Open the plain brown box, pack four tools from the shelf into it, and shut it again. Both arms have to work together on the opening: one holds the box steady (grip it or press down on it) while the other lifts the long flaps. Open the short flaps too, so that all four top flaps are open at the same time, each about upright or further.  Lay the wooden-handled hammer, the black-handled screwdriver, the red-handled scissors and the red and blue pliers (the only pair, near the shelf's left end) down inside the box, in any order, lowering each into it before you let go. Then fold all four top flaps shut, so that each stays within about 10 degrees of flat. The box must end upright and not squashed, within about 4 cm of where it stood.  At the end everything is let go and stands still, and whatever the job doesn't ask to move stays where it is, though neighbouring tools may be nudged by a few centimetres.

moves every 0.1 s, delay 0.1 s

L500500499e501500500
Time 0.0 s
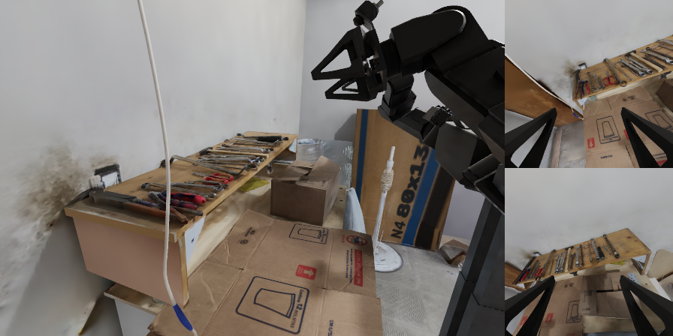C519 R587495502409530528538533586099e669517533 L531497364414537535547533582099e577511278

R498502500 L499499496e503501498
R498502500 L497501494501498500500e505501497
L497500489502496499500e508502495
L496501484503496499500e512504492
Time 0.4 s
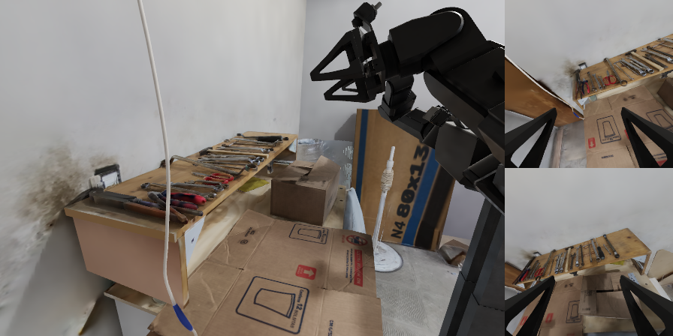C519 R587495502409530528538533586099e669517533 L530498364414537534547534582099e578511277

L495501480504495499500e515507489
L494505476505494497500e517509488
L493506476506495496500e517509488
L492507473507494496500e518512487
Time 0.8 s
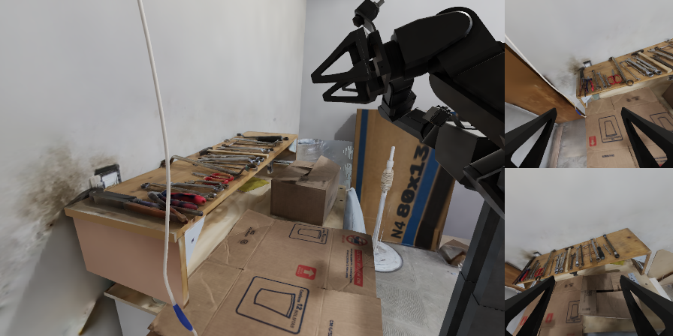C519 R587495502409530528538533586099e669517533 L529499357412537531542530585099e582512274

L491508471508493495500e518514487
L492511471508494495500e518517488
L491513471509494495500e518520488
L491517470511494494500e517524488
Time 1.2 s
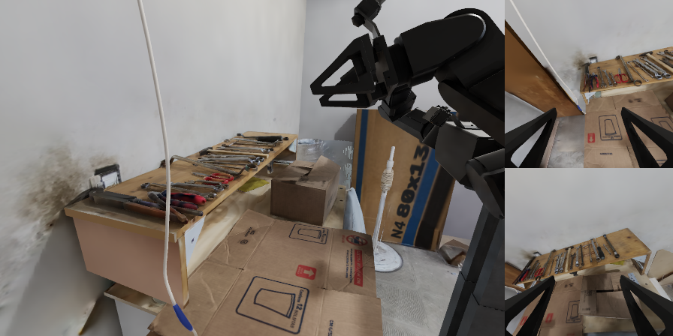C519 R587495502409530528538533586099e669517533 L526502348412538527537521591099e589517270

L490520473512495493500e515527489
L490523476514496493500e512530491
L489526479515497492500e510533493
L489529484515499492500e506535495
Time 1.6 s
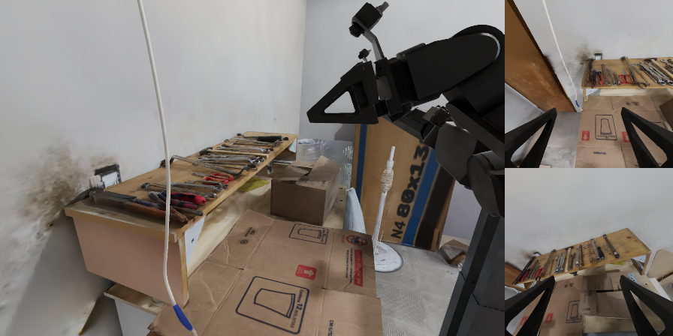C519 R587495502409530528538533586099e669517533 L523508340412539527533507594099e594525267

L487531489515500492500e501537498
L487531497516501492500e495541501
L486532507517504491500e489540505
L487533516516506491500e485538508
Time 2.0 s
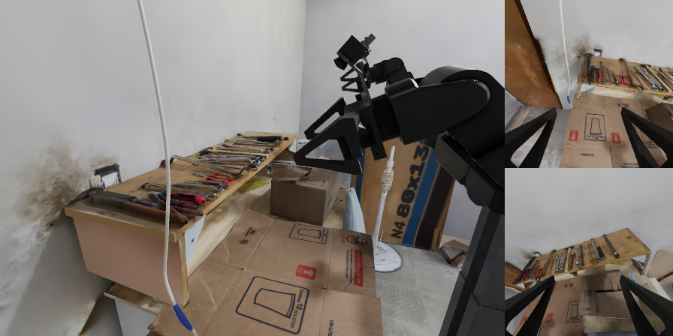C519 R587495502409530528538533586099e669517533 L518520336417541537533484593099e594540266

L487529523516507492500e480537512
L488527534516509493500e474535516
L489523543515510493500e469531520
L492520552513513493500e464526524
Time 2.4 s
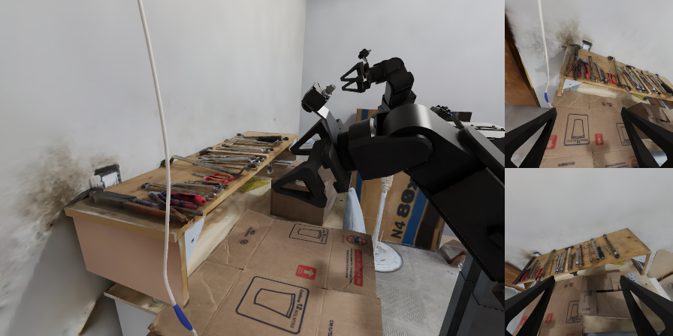C519 R587495502409530528538533586099e669517533 L514530344423540550538465586099e588552269

L495513559511514494500e461520527
L498509564510515494500e458515531
L503504570508517496500e456509534
L508501573506517497500e456502537
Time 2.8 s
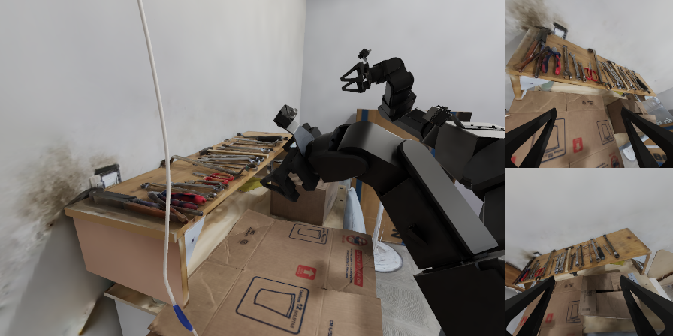C519 R587495502409530528538533586099e669517533 L512536370439535571551449570099e571559281

L514498575504517497500e456494539
L520494575502518499500e457486541
L524493573500517500500e459480542
L527493569497516501500e462474543
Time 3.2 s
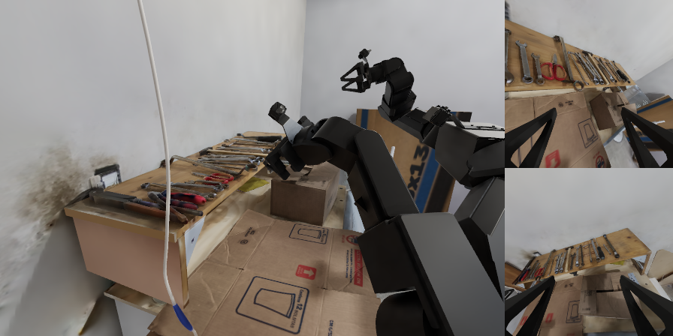C519 R587495502409530528538533586099e669517533 L517535398457533584564446554099e554556295

L531494566495516503500e466467543
L532495562494515503500e470462542
L532499555492513504500e476459541
L532499550491511506500e480456541
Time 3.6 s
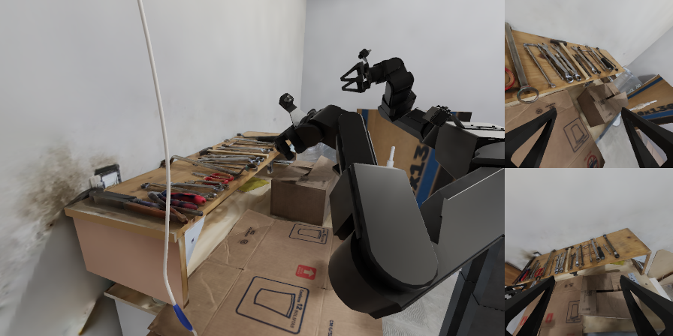C519 R587495502409530528538533586099e669517533 L527533420471536588575452545099e543545309

L531502544490510506500e485454539
L529504539490509507500e490453537
L525506533490507507500e495453534
L522509528489506507500e499454532
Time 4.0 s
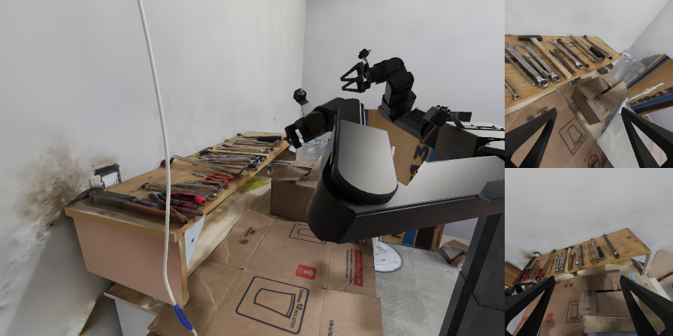C519 R587495502409530528538533586099e669517533 L539533438479546586586467539099e537526325

L518508523489504508500e503456530
L514509518490503508500e506458527
L511508515491502508500e508461524
L507508511491501507500e509465522
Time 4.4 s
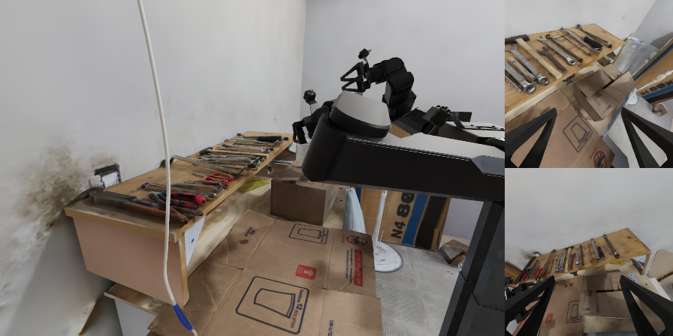C519 R587495502409530528538533586099e669517533 L545537446477555581591482538099e538509335

L505507510492501507500e510469520
L503506507493500506500e510472517
L502505505494499505500e509477514
L501503504495500504500e508481512
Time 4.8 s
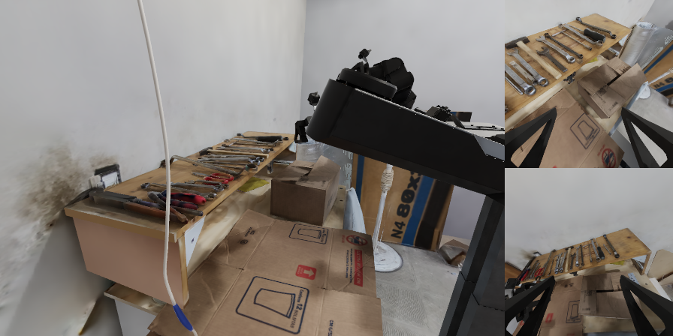C519 R587495502409530528538533586099e669517533 L546539449472560575592495539099e541498341

L501502504496500502500e506486509
L500501503e504491507
L502500503e502495505
L502501502
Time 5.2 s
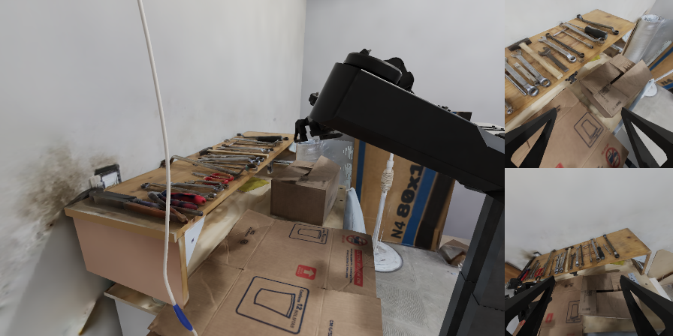C519 R587495502409530528538533586099e669517533 L546540449470562573592499539099e543494343

L502500502
L502500502
L502500502
hold
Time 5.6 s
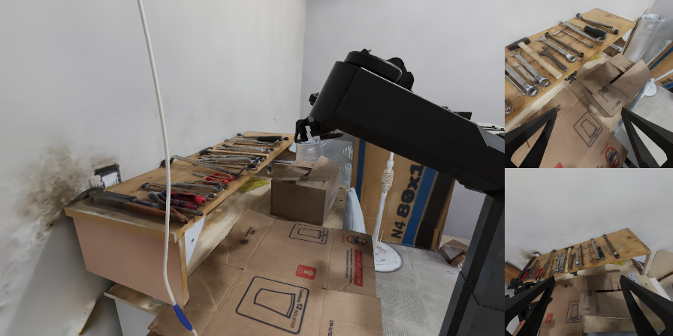C519 R587495502409530528538533586099e669517533 L547540450470562573592499539099e543493344

hold
hold
hold
R503515510510498494500 L498523501504508501468
R505530520521495488500 L497546502508516502468
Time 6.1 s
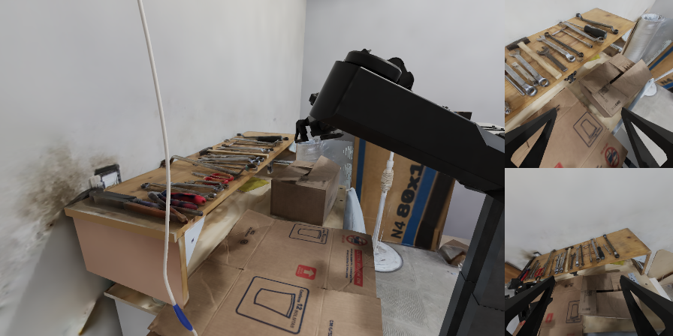C519 R586495502409530528537529588099e671518533 L548540451472561574593499536093e542495344

R511542533521497485500 L488567495508516501460
R512540531522497486500 L485571490507515499467
R510538529522497486500 L485561496508514501460
R509541531522497485500 L482560498508513502467
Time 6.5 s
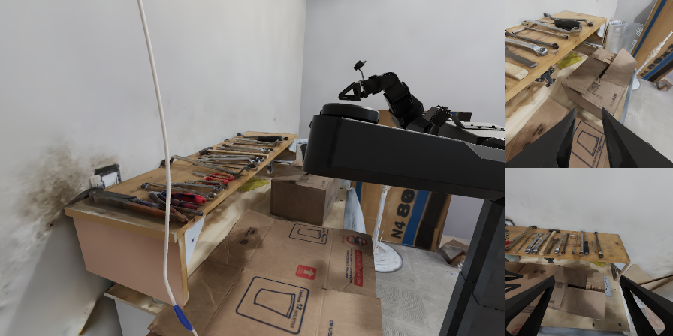C519 R589509510412536532530489595099e687527531 L549562453495550587600497508031e536512341

R509541533522498485500 L483559502506511502477
R509540535522499485500 L482559504504508502494
R508540533522497485500 L486554511505507503500
R509540533521497486500 L492554515504508503500
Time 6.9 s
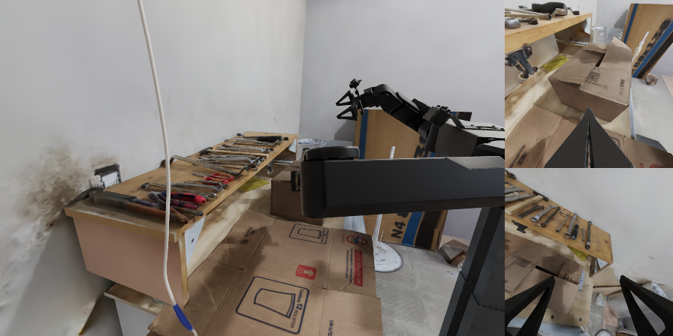C519 R591524520417539539516450585099e701528526 L545582454510540591600497490000e533527342

R509540533520496488500 L498536511501506503500
R507539531520493490500 L496518503
R507539529519489493500 L497503498
R507538528517487495500 L498502497
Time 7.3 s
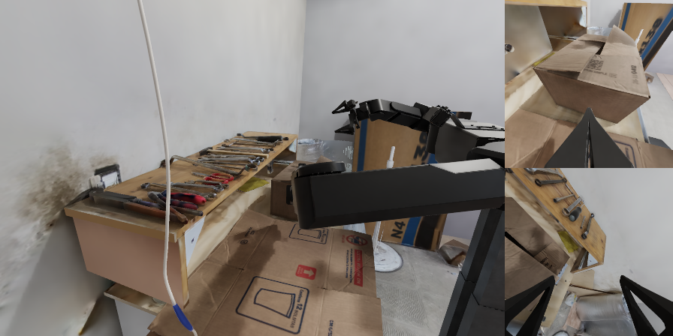C519 R591537529416535540498423563099e709527521 L545593458515538591599497485000e531534349

R508538528516486496500 L498502497
R505537526515483498500e507499495 L498502498
R505537527515482498500e502500499 L499501498
R505536528515482499500
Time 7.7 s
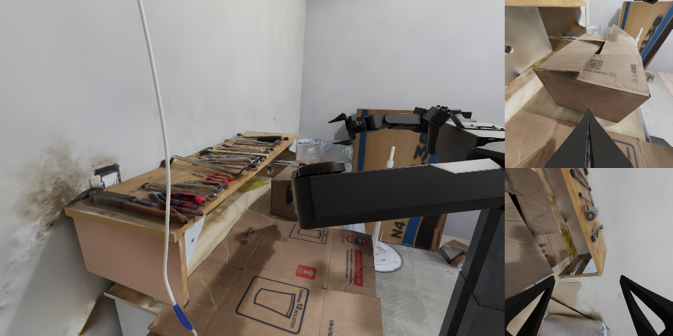C519 R591552534407529522481409537099e712525519 L545593458515538591599499484000e531534349

R505532529516483500500
R505539528515483498500
R502543523515482498500
R497542517516480499500
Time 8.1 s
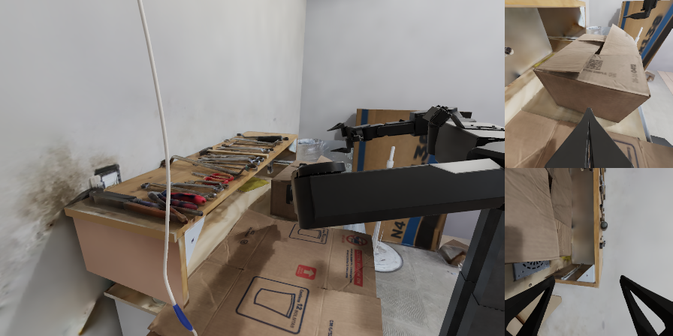C519 R593562542403522499478403506099e709525521 L545593458515538591599500484000e531534349

R496551507516480498500
R495556502516481498500
R497540501508489496500
R498519506502498496500
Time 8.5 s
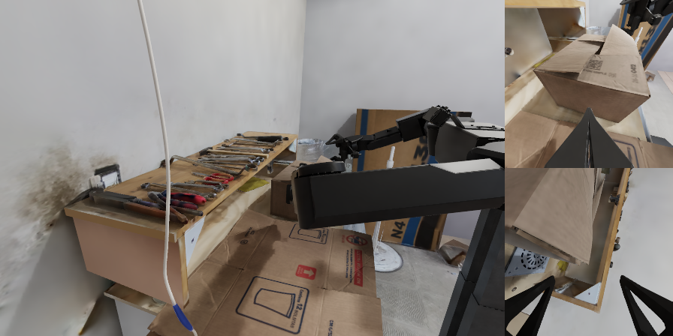C519 R590578541406525475481405477099e697526528 L545593458515538591599500483000e531534349

R501501505
R501499504
R501499504
R501499504
R501499504
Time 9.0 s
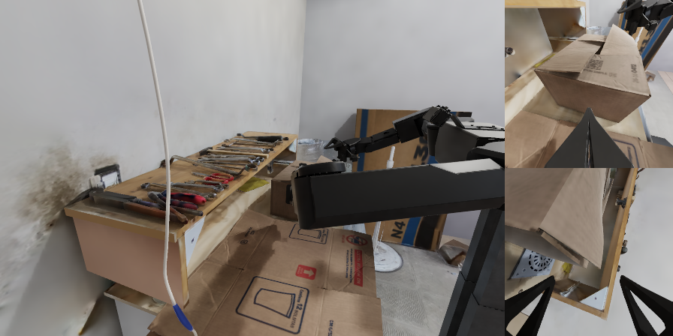C519 R590581542407527474479405477099e694527529 L545593458515538591599500484000e532534348

R500499502
hold
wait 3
R495502496 L502504508
R490504491 L504506516
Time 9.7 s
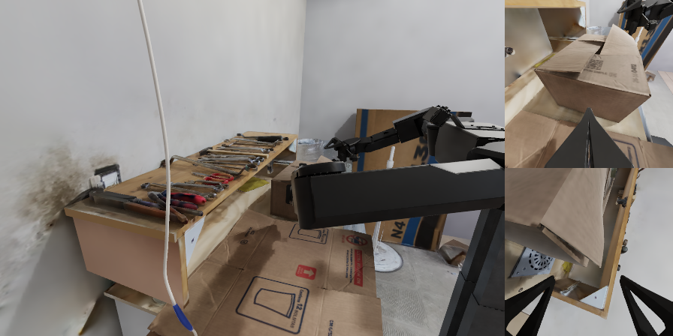C519 R590581542407527475479405476099e694527529 L545593458515538591599500484000e531535349

R486505485 L507508523
R483506479 L511507528
R483505473498497500500 L513504525
R486504471498496500500 L510502521
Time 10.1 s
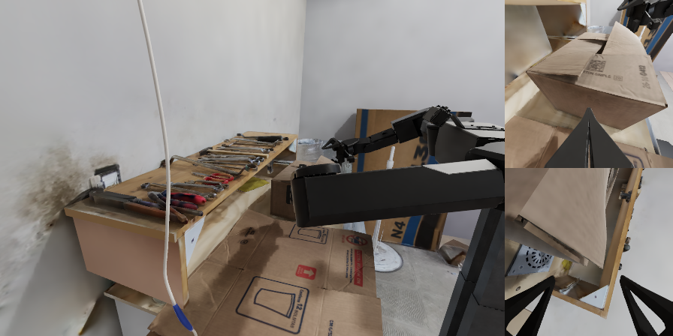C519 R587582542406527479478406475099e692528530 L546596464514538591599500484000e531537354

R490503474498496500500 L508500517
R491503476498497500500 L509499516
R493496481498497499500 L507493511
R495489484498496499500 L506486508
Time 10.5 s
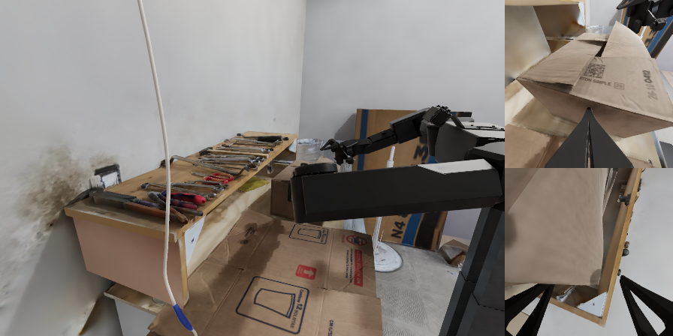C519 R584582538406528479478406475099e692528530 L548596468514538591599502484000e532538358

R499487487499496502500 L513487503
R503490486499496503500 L520489500
R509495485498496501500 L532491496501501497500
R510497483498495501500 L539493493501501497500
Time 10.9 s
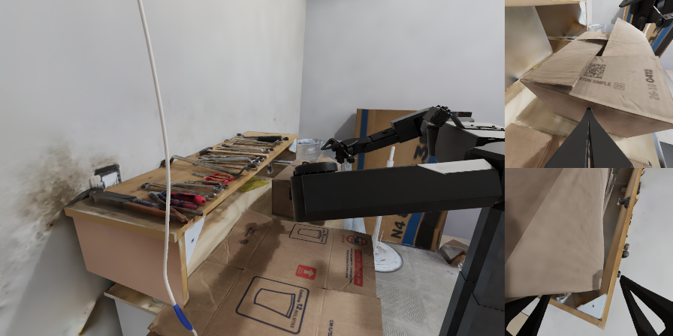C519 R585581537407529478477406475099e693527529 L549595469510539591599503487000e532537358

R509498481498495501500 L538495492500501496500
R508500481498495500500 L536497492500502496500
R503504481498495500500 L527504495500503497500
R499509482498496501500 L520510498499503497500
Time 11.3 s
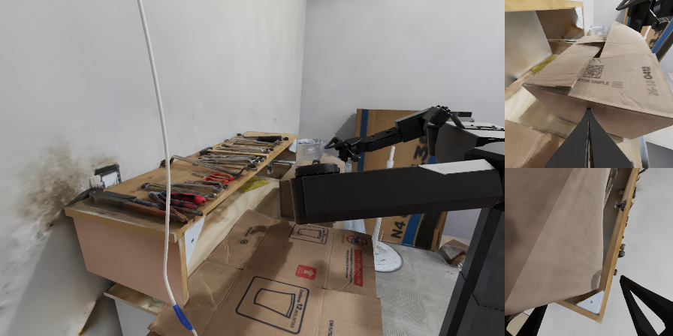C519 R589580537407528476478406475099e696526528 L556593466508538592599503490000e532538357

R498513483498496500500 L511512500499502498500
R497515483498496499500 L509511501
R497509490498496499500 L504507496
R498506495498496499500 L501505492
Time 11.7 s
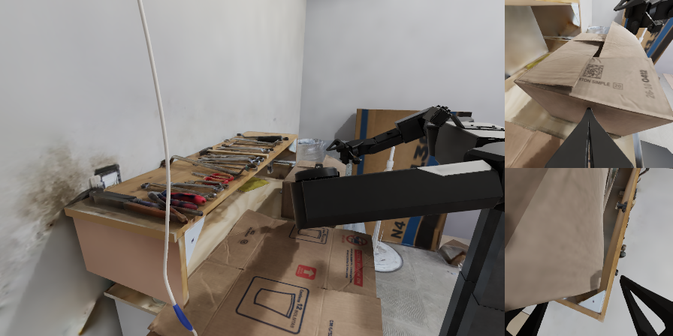C519 R591582536407527476479406474099e696526528 L560596465510538592599501489000e532540357

R499503500498497500500 L500503488
R501501504 L496501485
R504492515498497499500 L496488484496502501500
R506482522498495499500 L497477484493505501500
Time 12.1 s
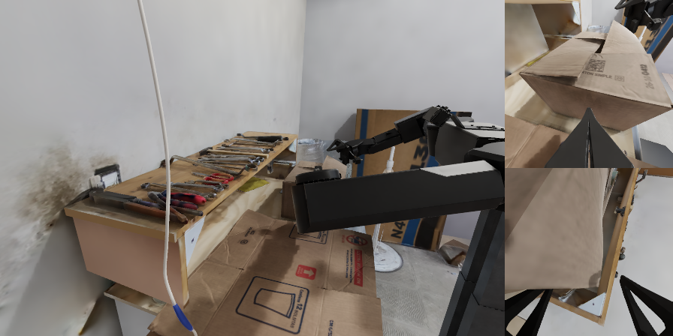C519 R592582536409528470480406474099e696527528 L558597461511539591599500488000e531539354

R495472523499493499500 L492468495493506502500
R482464517499491500500 L487471504493504501500
R467460506499487500500 L484476517493503500500
R457460497498483500500 L478478526493501500500
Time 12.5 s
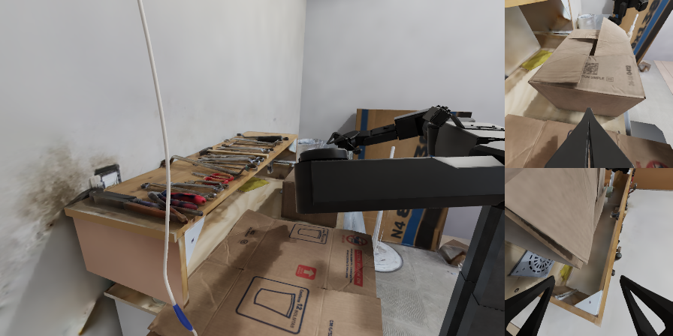C519 R592574543415532458478406474099e695527529 L556589457519549585598502478000e532528351

R468473497499489501500 L481477533493502501500
R485488502 L483477534494503501500
R499500502 L481476533494502501500
L479476533494501501500
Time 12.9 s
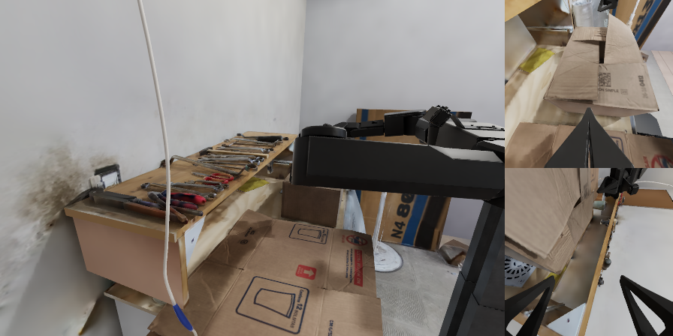C519 R582565541421531447482406472099e686528532 L550583466522559578596501472000e533520359

L487481524
L494487515
L502495505500499497500
L503496504500499497500
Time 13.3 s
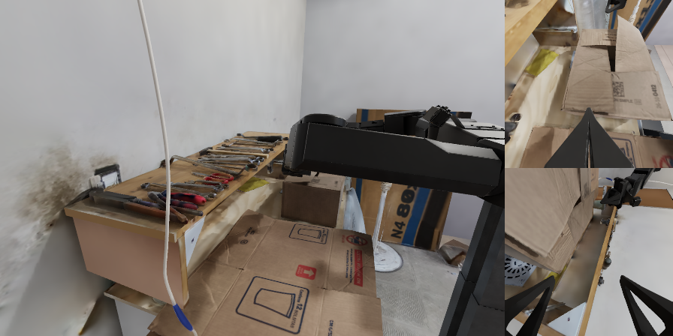C519 R582565542421531447482406472099e686528532 L545578472522562576596502471000e535516366

L502496504
L503496503
L503498502
hold
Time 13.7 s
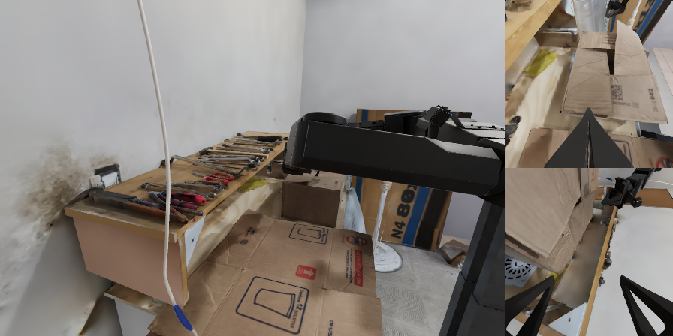C519 R582565542421531447481406472099e686528532 L545577473522561576596501471000e535516366

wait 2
R493508492498498501500 L505509508
R486516484496495502500 L510518515
R485523480496494500500 L512526515
R484527477496493499500 L511532510
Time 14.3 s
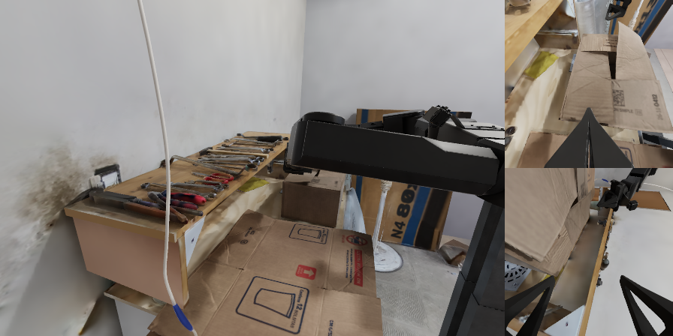C519 R580566539421527444486404474099e684528532 L547579477522561576596501472000e536517370

R496517482497496500500 L502532503
R504514486 L497529500
R513508484 L496529497499501503500
R520505481 L497531496499501503500
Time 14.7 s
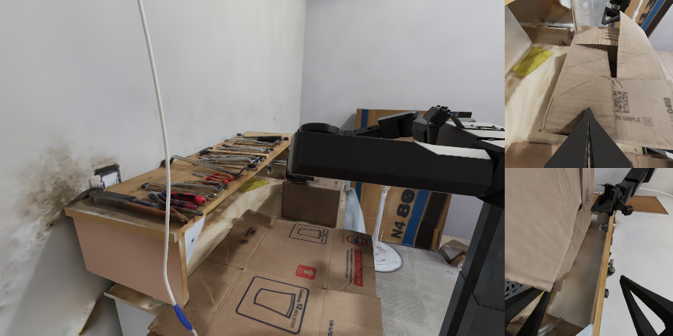C519 R577572536423525441487404476099e679530534 L550586479523560576596498472000e535522374

R524504481 L498530495498501502500
R523504480 L498529493496501502500
R506494488500497498500 L498529493495500502500
R489483497499497498500 L499529493495500502500
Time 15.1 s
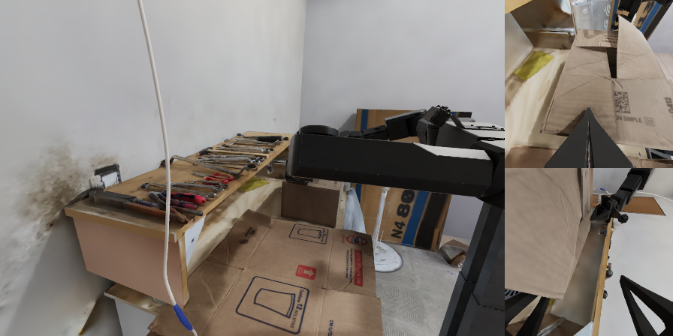C519 R585573532423525442485404478099e687528531 L549586480524557578596499471000e535523374

R494470494499499499500 L499529493495500502500
R504463487499500499500 L499529493495500502500
R522469476499499497500 L499529492495500502500
R532476471500498496500 L499529492495501502500
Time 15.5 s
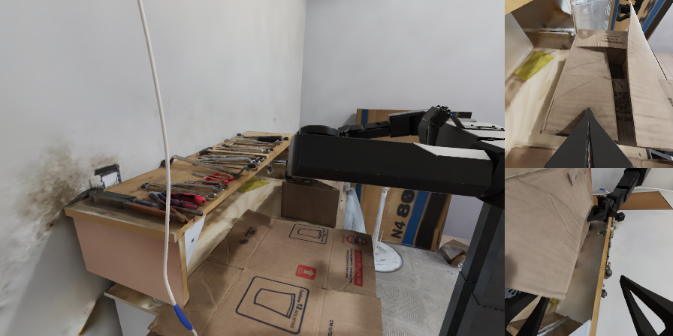C519 R587565531424529442478404481099e692527529 L549586480524557579596499471000e535523374

R535487467502497496500 L499529492495501502500
R535493466504496497500 L499529492495500502500
R534505466505495496500 L499529492495500502500
R531513467506496494500 L499529492495500502500
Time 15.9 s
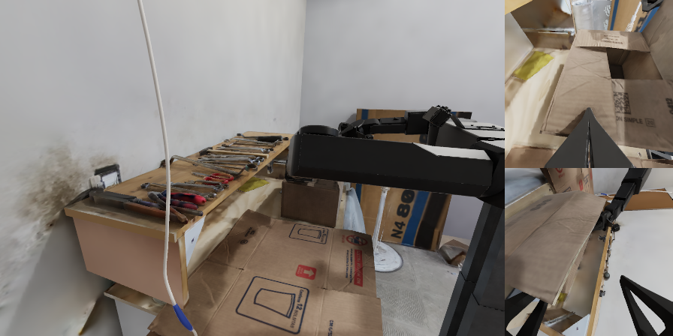C519 R600561524425535444471406479099e707526522 L549586480524557578596499471000e535523374

R529522469506496492500 L499529492495500502500
R528526470506496492500 L499529492495500502500
R530528470505497492500 L500529492495501502500
R533527469505497492500 L500529492495501502500
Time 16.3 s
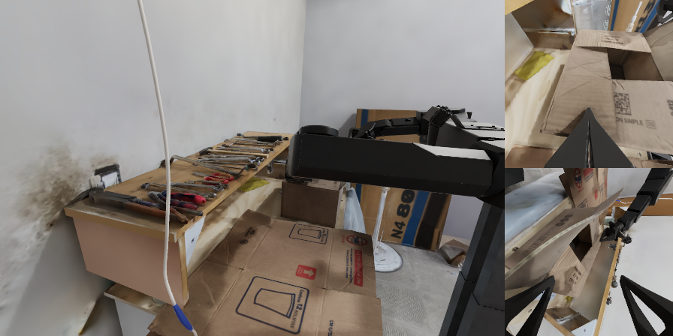C519 R611569517429547447464412470099e716524516 L549586480524557579596499471000e535523374

R522517477503497495500 L500529492495500502500
R508507485500497498500 L500529492495500502500
R500502492 L500529492495501502500
R500502492 L500529491495501502500
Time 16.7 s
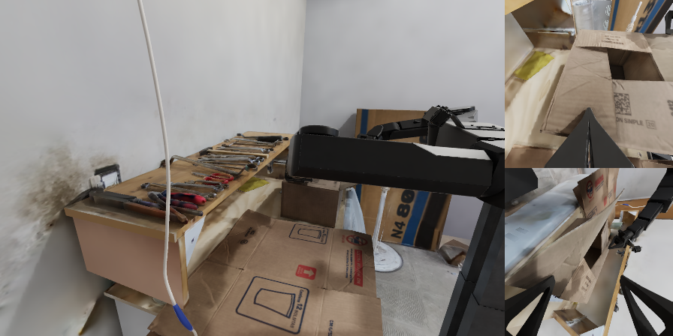C519 R618574512431552449460415467099e721522511 L549586480524557579596499471000e535523374

R500502493 L500529492495500502500
R500502493 L500529492495500502500
R500502494 L500529492495500502500
R500501495 L500529492495501502500
R500501497 L500529491495501502500
